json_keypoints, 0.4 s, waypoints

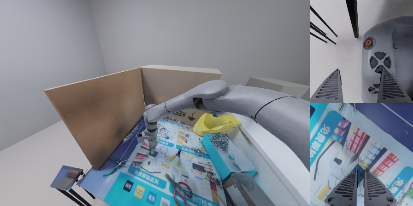R 449 45 15, 0 0 -100, 96 27 0, 18. L 31 278 -290, 26 0 -97, 1 -100 1, 119. Base. Camera 46 23 667, 87 0 -49, 0 -100 1
{"right": {"points": [449.4, 45.1, 134.7, 430.9, 40.1, 14.7, 467.1, 50.3, 14.6]}, "left": {"points": [-0.4, 278.9, -173.9, 31.5, 209.0, -289.2, 30.2, 347.8, -290.2]}, "base": [0.0, 0.0, 0.000]}

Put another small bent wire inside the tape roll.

{"right": {"points": [449.8, 45.4, 133.5, 433.7, 40.9, 13.6, 465.1, 49.8, 13.4]}, "left": {"points": [-0.4, 278.9, -174.0, 31.5, 208.9, -289.3, 30.2, 347.8, -290.3]}}
